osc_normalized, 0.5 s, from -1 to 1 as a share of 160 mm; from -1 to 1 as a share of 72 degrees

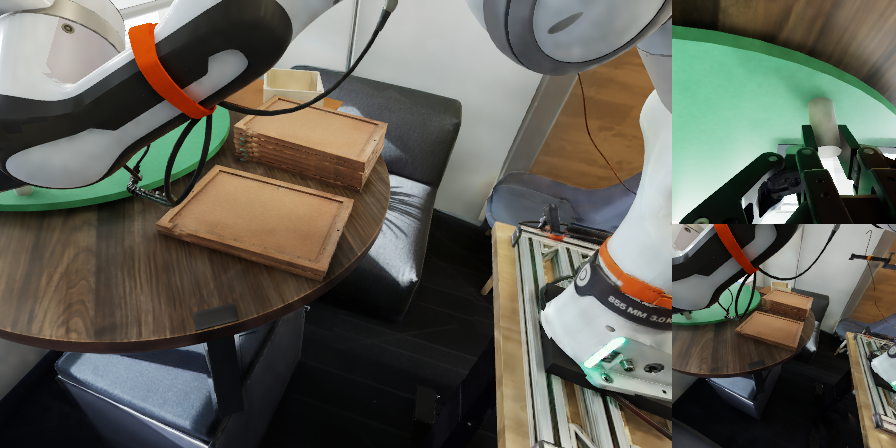R 829 223 62, 48 -27 -83, 49 87 0, 21. Camera 295 485 391, 21 -74 -65, -93 -36 12

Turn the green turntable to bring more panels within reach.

[-0.268, -0.236, 0.005, 0.041, 0.083, 0.095, 1.00]
